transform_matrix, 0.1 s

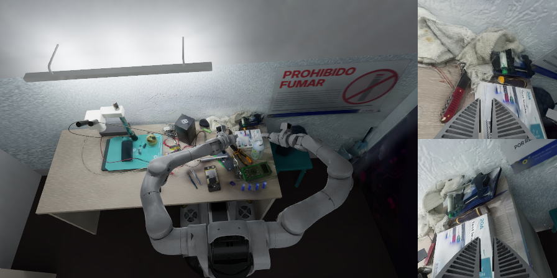R 674 -325 60, 60 37 -71, -8 -85 -52, 20. L 685 -137 59, 59 -45 -67, -6 -85 52, 18. Camera -146 49 1367, 53 -1 -85, -6 -100 -2
right matrix: 0.797 -0.083 0.599 0.674 -0.370 -0.850 0.375 -0.325 0.478 -0.520 -0.708 0.060; gripper: 0.020
left matrix: 0.809 -0.058 0.585 0.685 0.267 -0.850 -0.454 -0.137 0.524 0.524 -0.672 0.059; gripper: 0.018

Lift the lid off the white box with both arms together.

right matrix: 0.796 -0.084 0.599 0.674 -0.372 -0.849 0.375 -0.325 0.478 -0.521 -0.707 0.058; gripper: 0.021
left matrix: 0.808 -0.060 0.586 0.685 0.266 -0.851 -0.453 -0.137 0.525 0.522 -0.672 0.057
